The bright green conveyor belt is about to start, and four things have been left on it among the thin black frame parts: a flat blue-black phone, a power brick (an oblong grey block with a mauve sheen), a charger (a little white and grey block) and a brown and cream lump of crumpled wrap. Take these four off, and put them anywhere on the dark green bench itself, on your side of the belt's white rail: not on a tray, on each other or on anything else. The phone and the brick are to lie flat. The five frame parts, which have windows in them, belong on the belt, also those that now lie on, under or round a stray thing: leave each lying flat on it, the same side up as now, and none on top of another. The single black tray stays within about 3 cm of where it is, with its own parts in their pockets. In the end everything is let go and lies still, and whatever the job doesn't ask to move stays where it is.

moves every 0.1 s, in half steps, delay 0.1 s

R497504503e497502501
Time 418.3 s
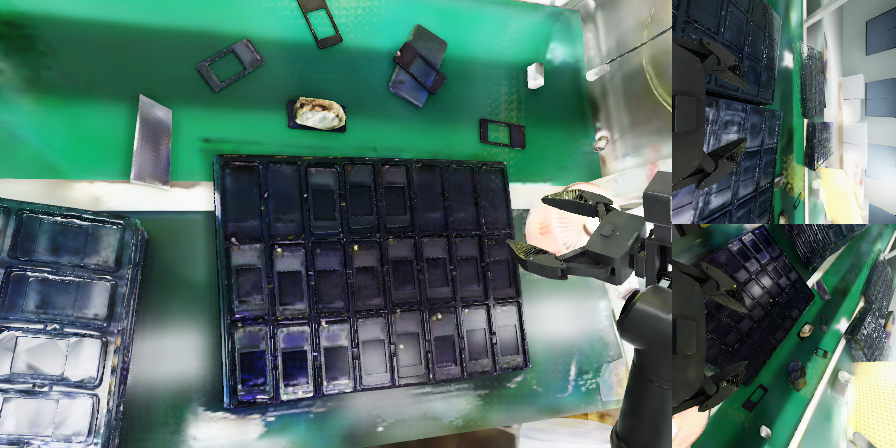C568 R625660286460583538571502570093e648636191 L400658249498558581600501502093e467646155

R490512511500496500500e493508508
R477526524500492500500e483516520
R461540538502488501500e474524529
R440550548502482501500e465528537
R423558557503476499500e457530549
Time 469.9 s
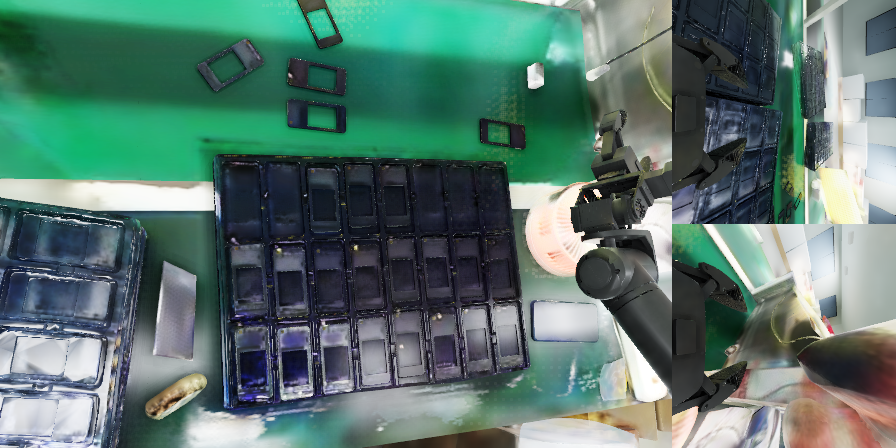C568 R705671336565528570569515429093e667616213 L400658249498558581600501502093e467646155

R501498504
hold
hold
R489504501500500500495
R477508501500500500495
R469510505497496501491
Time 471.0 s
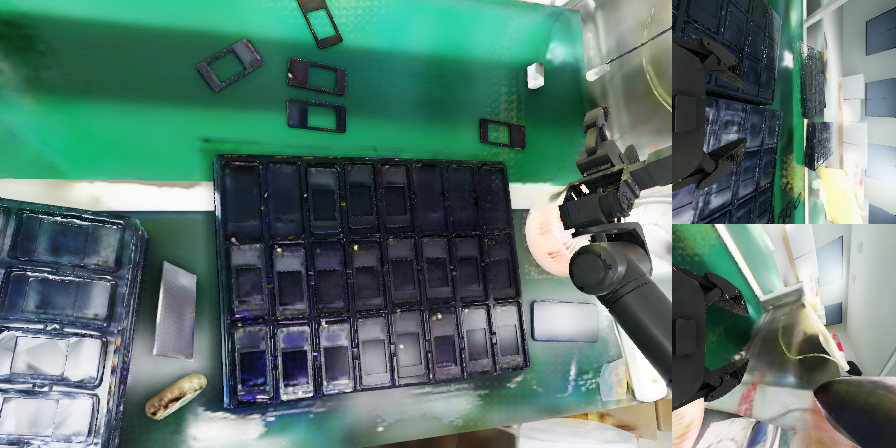C568 R697674338562531572573512432080e666616216 L400658249498558581600501502093e467646155

R477506512496494501500
R479506512497494501494
R477514514495494503495
R477514518495494503500
R479510519496494501500
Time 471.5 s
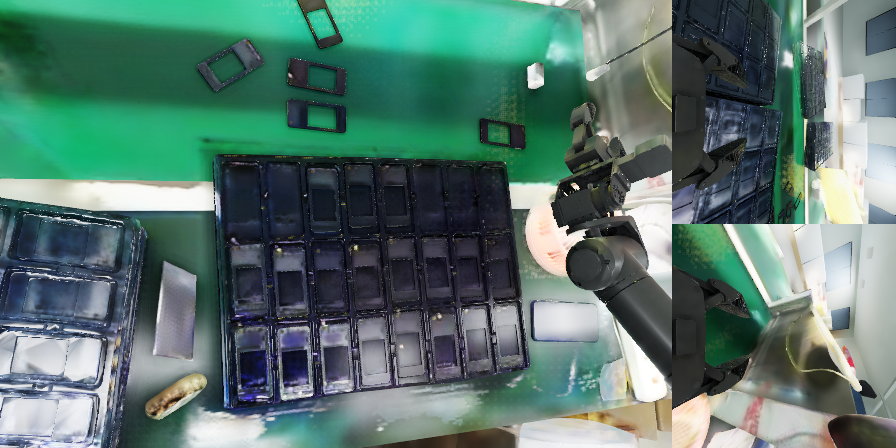C568 R691677341558536574576510436074e666616218 L400658249498558581600501502093e467646155

R480514517496494501494
R481514519496494501494
R481514519495494503495
R481514519495494503500
R489508515
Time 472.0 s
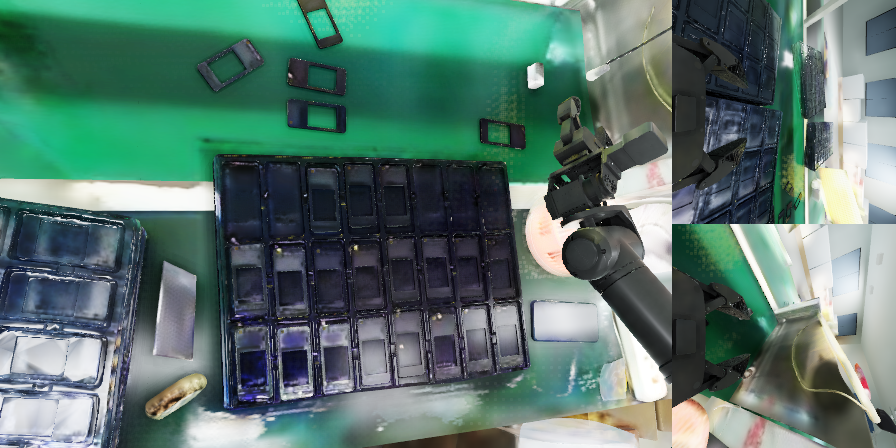C568 R686681346553540575579508439068e664617221 L400658249498558581600501502093e467646155

R491510516496496501494
R487514521496494501494
R486514523496494501495
R484516522495494503500
R488512517
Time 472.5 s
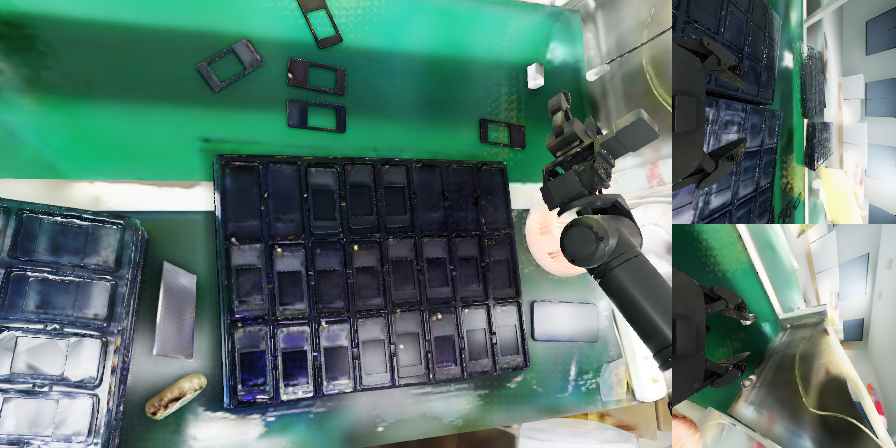C568 R683685350549543575582506443063e663618224 L400658249498558581600501502093e467646155

R490512518496496501495
R489516520494494500495
R490514524496494501500
R490514524496496501500
R492512518497496501500
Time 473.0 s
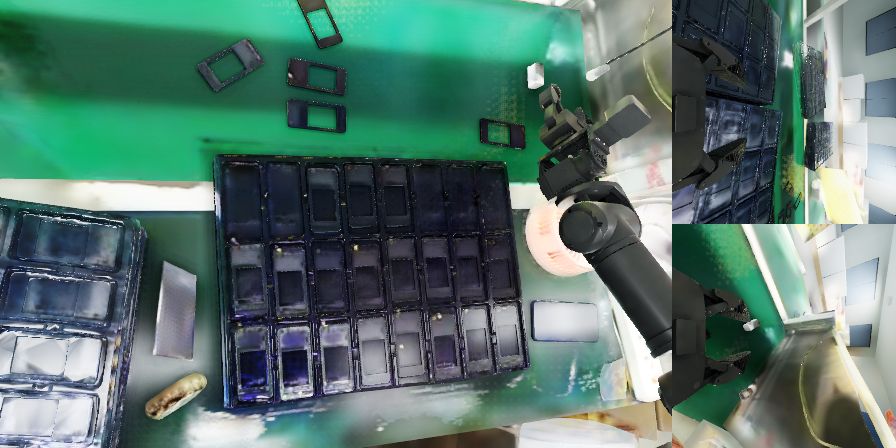C568 R681688355547546575584504446059e660619228 L400658249498558581600501502093e467646155

R493510521497496503494
R495516522495494503494
R492514525496494501495
R495514522496496501500
R495508515
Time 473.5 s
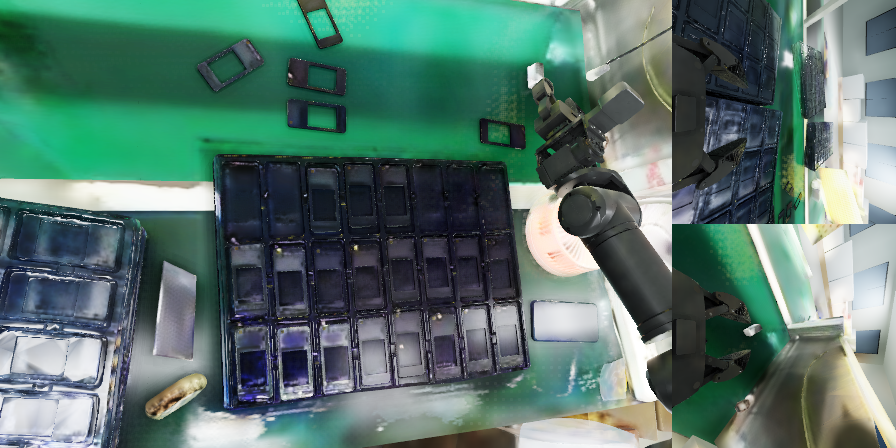C568 R679692360542550575587503450053e657620233 L400658249498558581600501502093e467646155

R498508514497498501500
R497512516496496501500
R498510518496496501500
R499508516497496501500
R498508514497496501500
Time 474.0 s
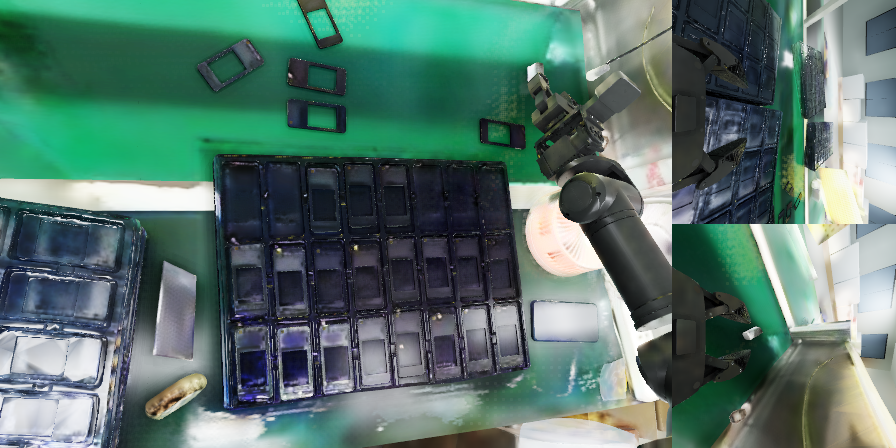C568 R679694364540553575588502453053e654620237 L400658249498558581600501502093e467646155

R499508510
R499506510497498501500
R499508510
R499506510497498501500
R498506508
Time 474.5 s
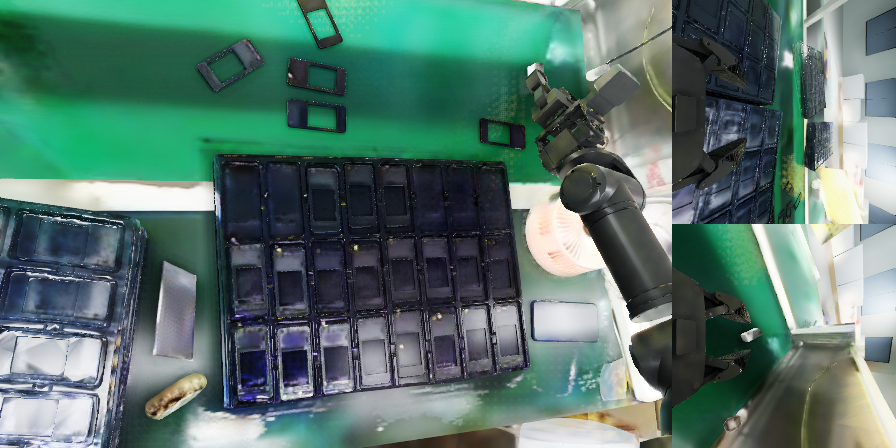C568 R679696366538555574589501454053e652620240 L400658249498558581600501502093e467646155

R499504508500496500500
R499506508
R500506506497498501500
R498504506
R500502506
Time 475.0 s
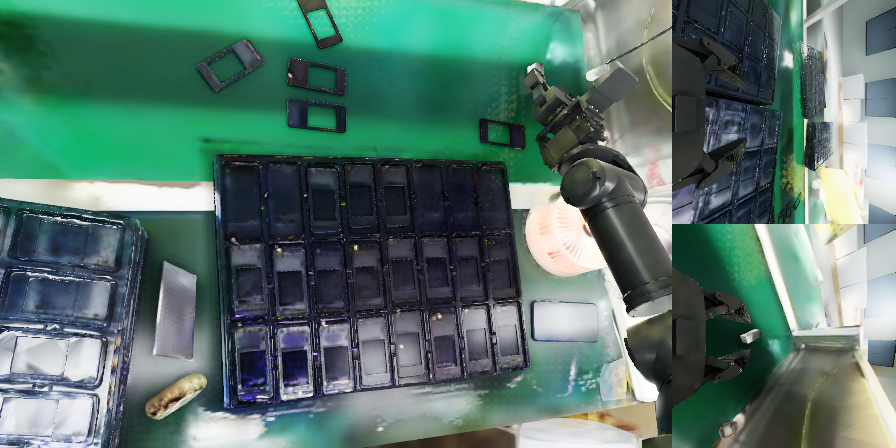C568 R679697368536556575590501456053e651620242 L400658249498558581600501502093e467646155

R499504504
R499504504498498499500
R498504506
R500504506
R498504506497498501500
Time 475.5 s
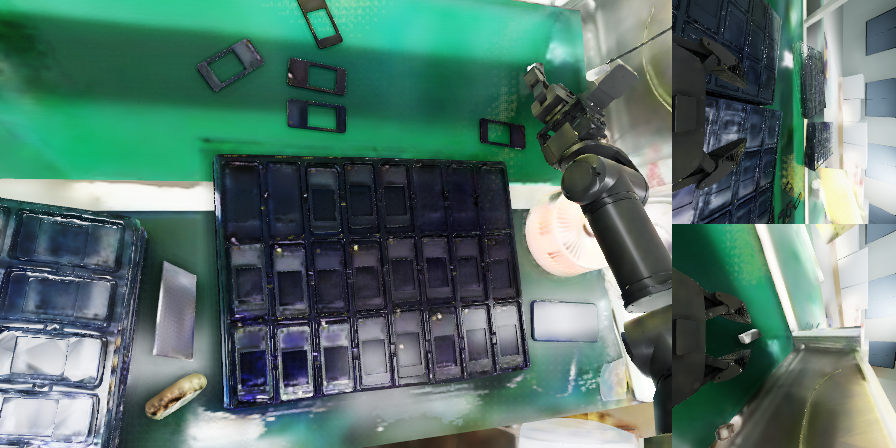C568 R680698369536556575590500457053e649620243 L400658249498558581600501502093e467646155

R499504504
R502502507
R502504507499498502500
R498504506
hold
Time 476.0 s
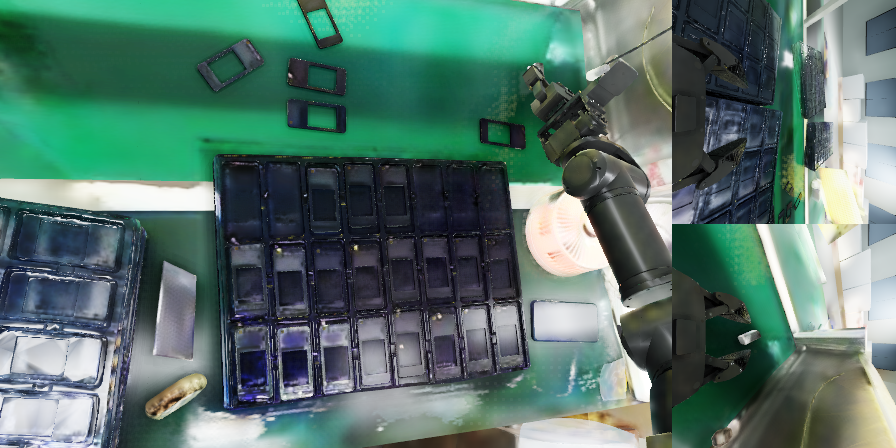C568 R680699370534558574591500458053e648620245 L400658249498558581600501502093e467646155

hold
hold
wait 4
R503504503500498500495
R506508508500496500495
R510510509
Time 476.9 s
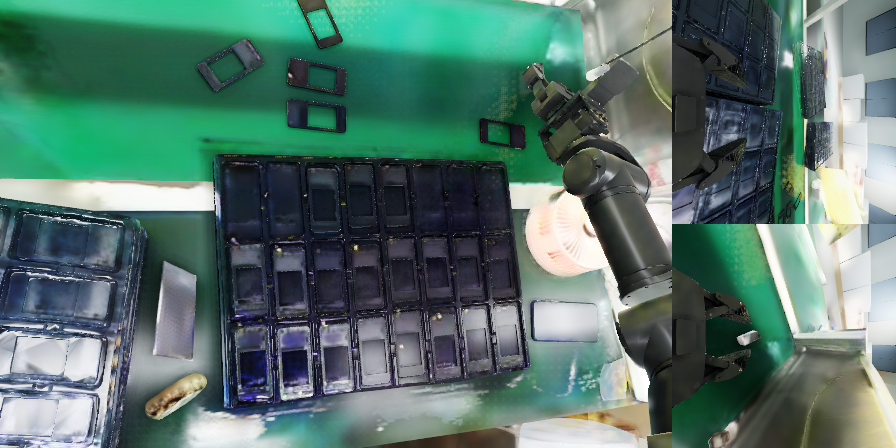C568 R680700371533558575591501459051e647620246 L400658249498558581600501502093e467646155

R508506509
R504506506501498498500
R503506505
R503510503
R503508505
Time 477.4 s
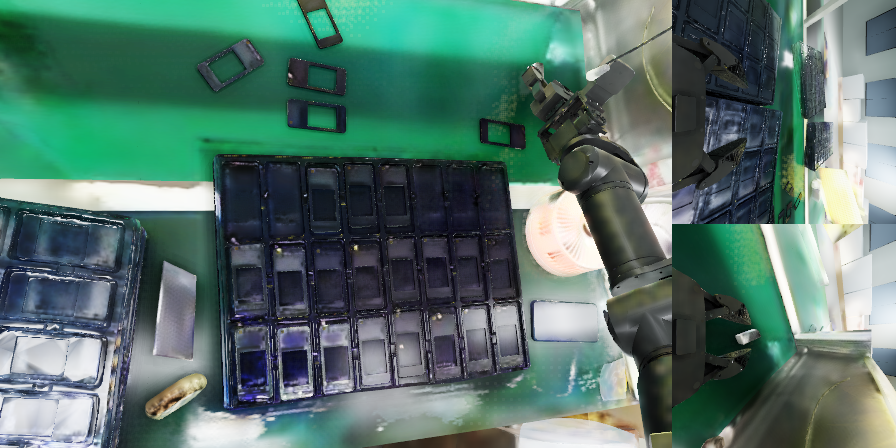C568 R681702372532558575592500461049e642620250 L400658249498558581600501502093e467646155

R503506503
R501502503
R501502503
R501504503
R502506501
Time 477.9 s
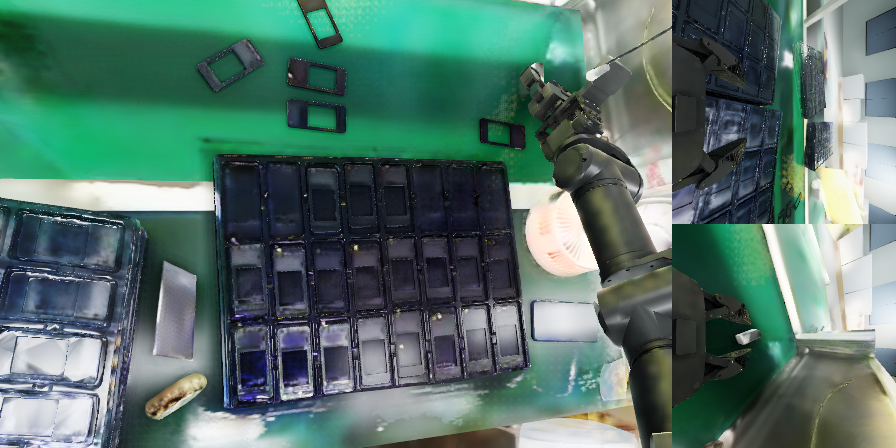C568 R681704373532558575592500461049e639621252 L400658249498558581600501502093e467646155

R502504501
R500504500
R499504502
R499504502
R501502503
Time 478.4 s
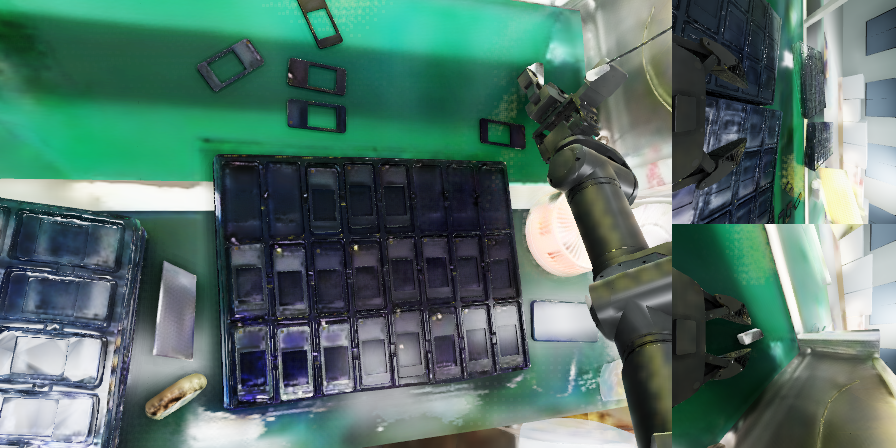C568 R681706373532558575592500461049e636621255 L400658249498558581600501502093e467646155

R502502501
R502502501
R501504503
R499504502
Re489496509
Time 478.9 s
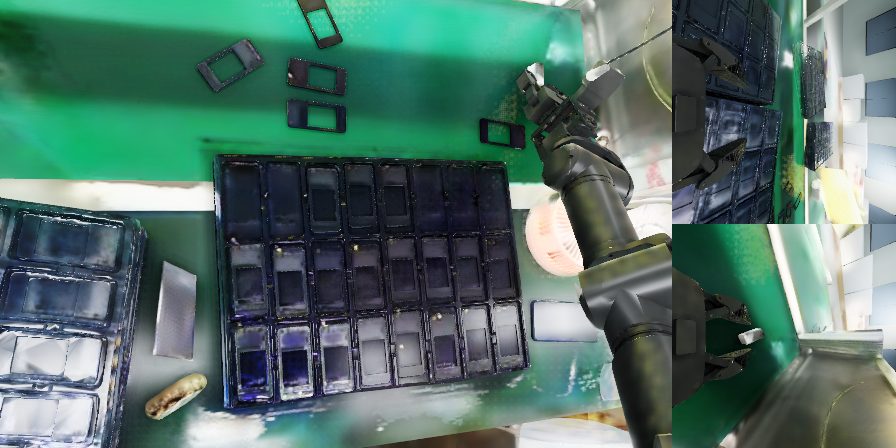C568 R681707372532558575592500461049e632620258 L400658249498558581600501502093e467646155

hold
hold
hold
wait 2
R500498500500500500488
R500498500500500500488
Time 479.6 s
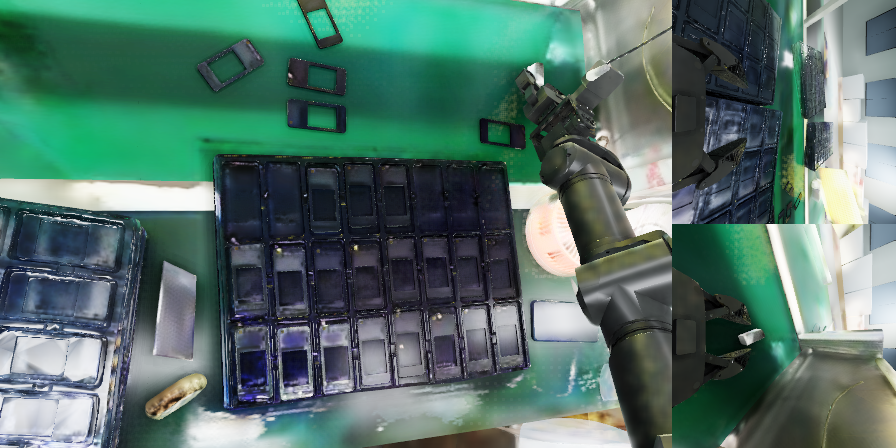C568 R681707373532558575592500461047e630620258 L400658249498558581600501502093e467646155

R500500500500500500481
R501504496500500500486
R501502498500500500481
R501502498500500500486
R500500500500500500483
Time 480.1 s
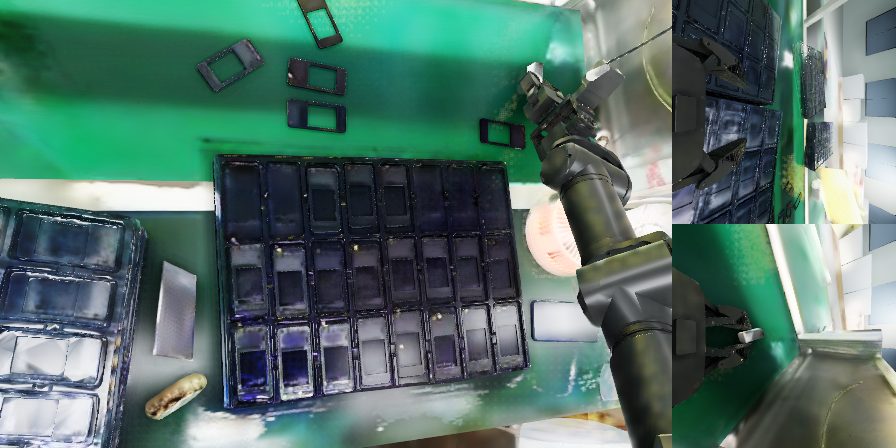C568 R681707373532557575592500461023e631620258 L400658249498558581600501502093e467646155

R500500500500500500486
R500500500500500500486
R500500500500500500486
R500496500
R500492500
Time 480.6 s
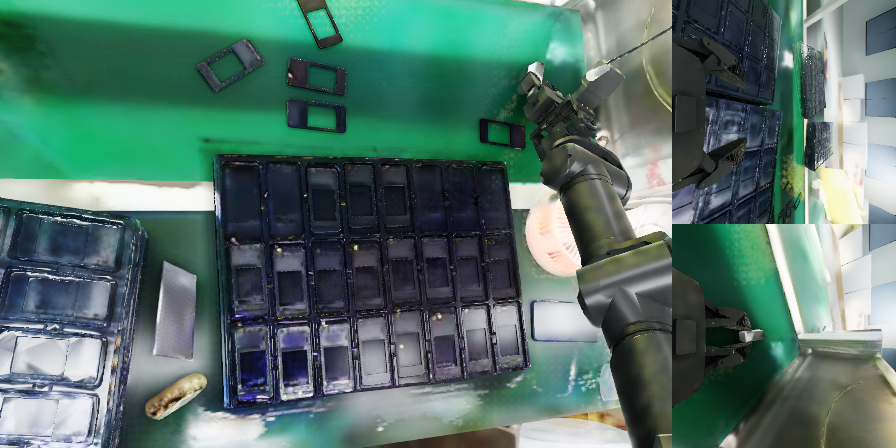C568 R681707373532557575592500461022e632620257 L400658249498558581600501502093e467646155

R499486497
R497482497
R497476495
R496474492
R495472490
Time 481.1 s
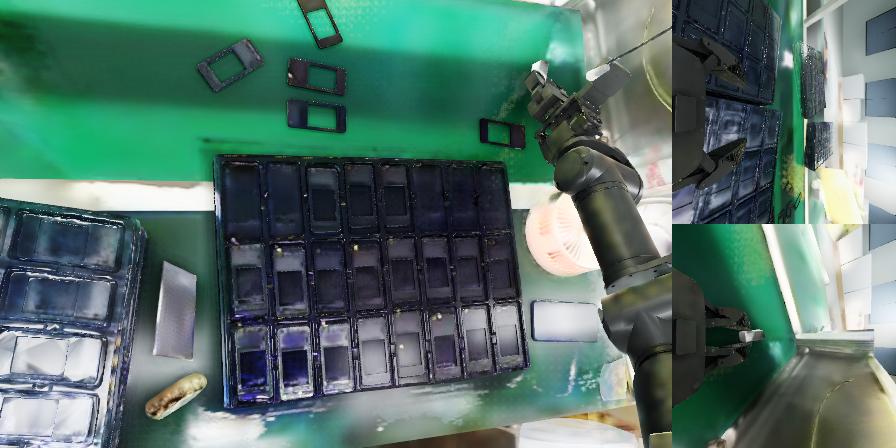C568 R681703372532558575592500460022e642621250 L400658249498558581600501502093e467646155

R494474487
R498482493
R501494498
hold
hold
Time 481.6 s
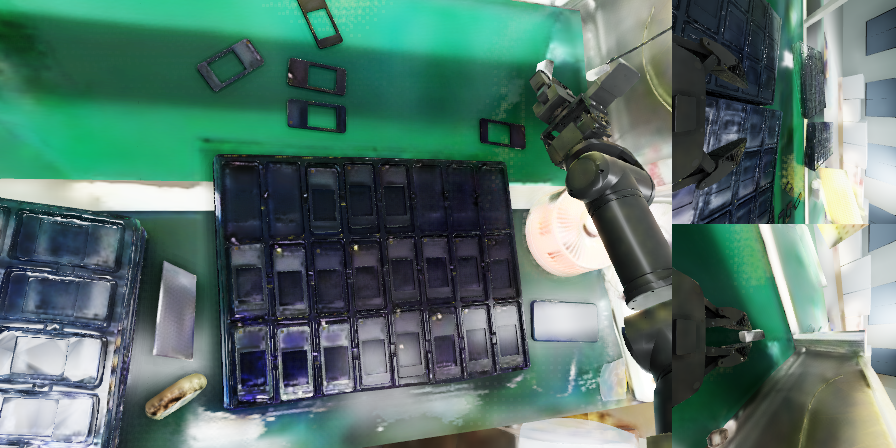C568 R680699370532557575592500461022e650619244 L400658249498558581600501502093e467646155

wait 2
R496490492
R490484484
R490480480
R491482482
R492484480
R490486478
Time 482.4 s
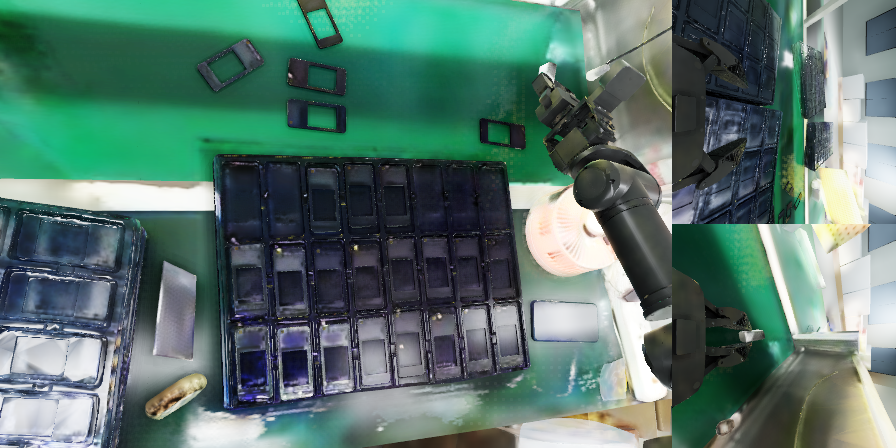C568 R678694365532557575592500461022e656617239 L400658249498558581600501502093e467646155

R491486476
R493486475
R493484475
R493486475
R492488479
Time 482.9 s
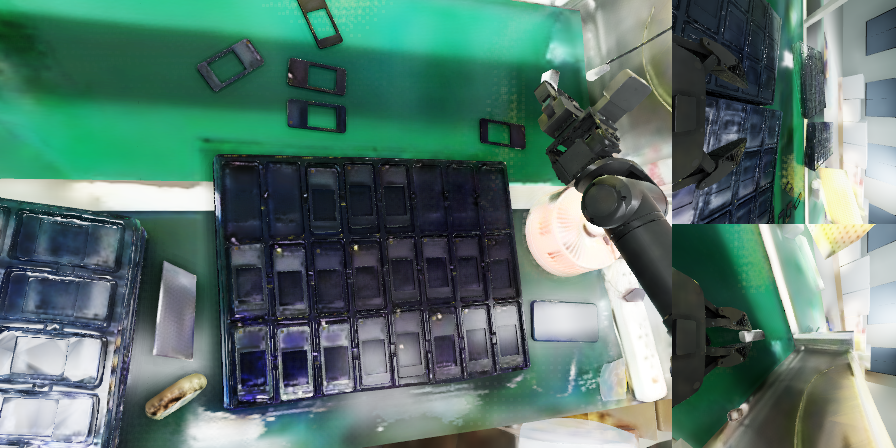C568 R676691360532557575592500461022e661613233 L400658249498558581600501502093e467646155

R493490477
R493490475500502500490
R496490473
R494490473500502500490
R496488473
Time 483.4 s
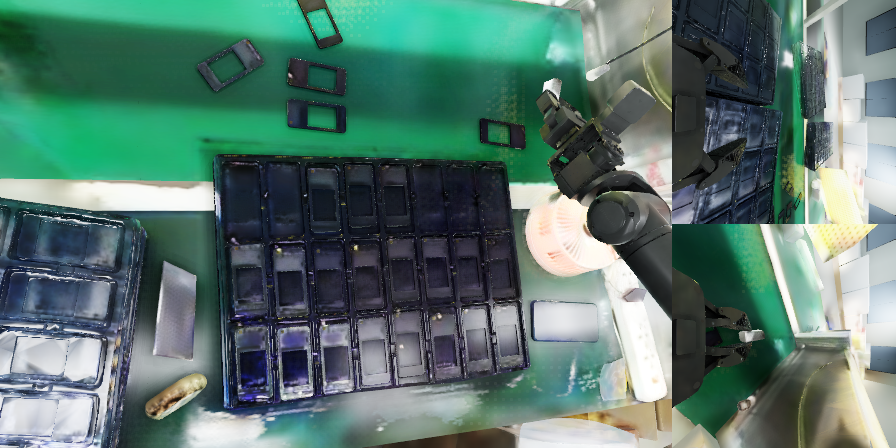C568 R674688354533557575591500460022e666609229 L400658249498558581600501502093e467646155

R494490473500502500490
R496490473
R493492475
R495490475500504500490
R496492473
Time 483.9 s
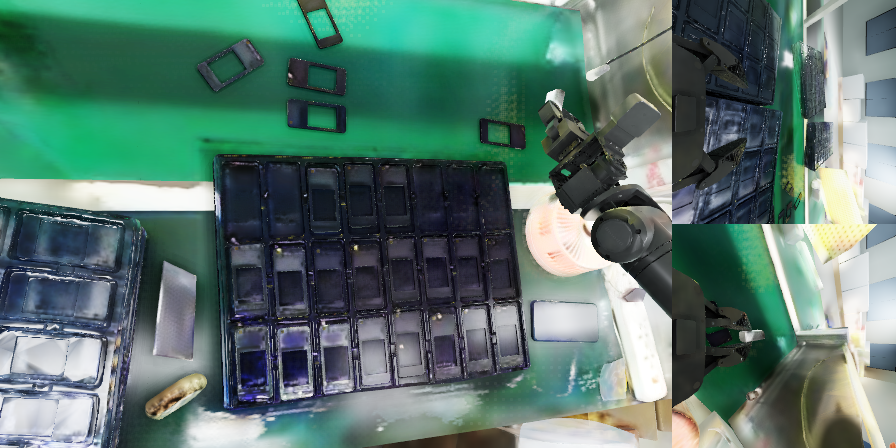C568 R673686346535558574590500457022e670605225 L400658249498558581600501502093e467646155

R496492473500504500490
R499492470
R495492471500504500490
R497494472500506500490
R495494471
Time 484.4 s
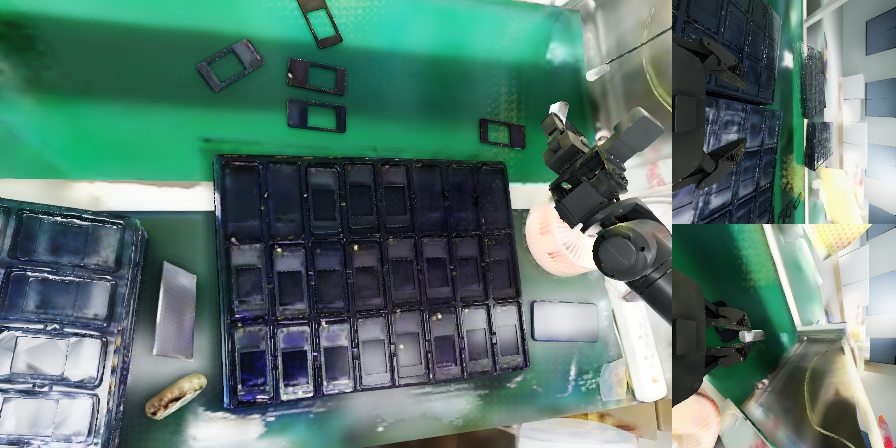C568 R672684339538558572589500453022e672602220 L400658249498558581600501502093e467646155

R498492474500504500490
R498494474500506500490e506490489
R498494474
R497496472500504500490
R499494470500506500490
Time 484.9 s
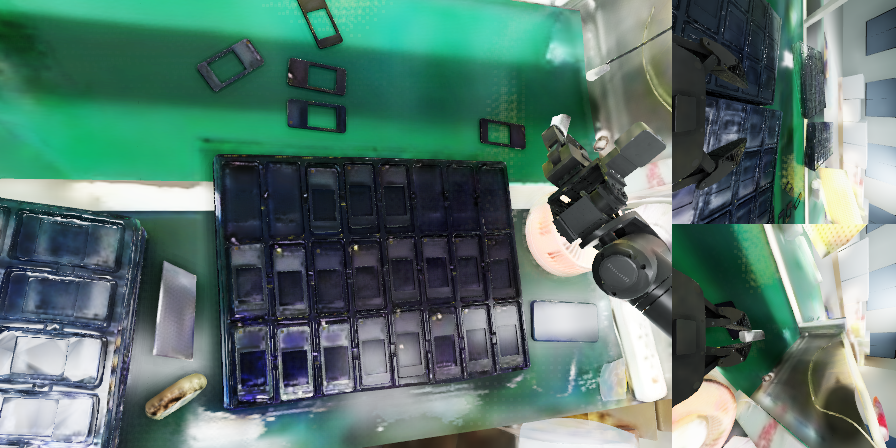C568 R672682332541558571586500450022e673601216 L400658249498558581600501502093e467646155

R497494472500506500490
R499494470
R498494472500506500490
R500494475500506500490
R497494476502504501490
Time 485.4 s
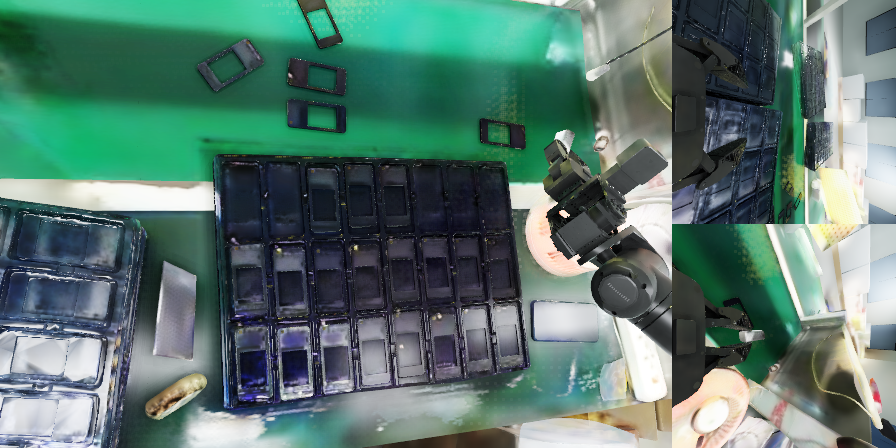C568 R671681325544558568584499446022e674601212 L400658249498558581600501502093e467646155

R501496471502506501490
R500498468500508500490
R499496470500506500490
R498496472500506500490
R501496471500506500490
